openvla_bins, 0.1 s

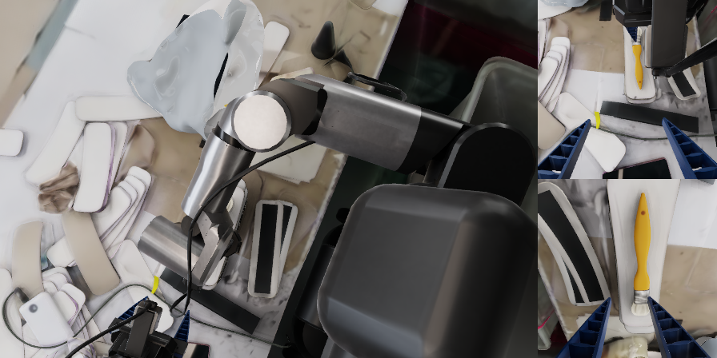R -108 115 908, 11 2 99, -95 -29 12, 44. L -213 268 813, 20 -45 87, 95 30 -7, 87. Camera 1037, 0 -20 -98

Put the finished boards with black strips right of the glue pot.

138 133 119 124 124 124 111 128 128 128 128 128 128 222
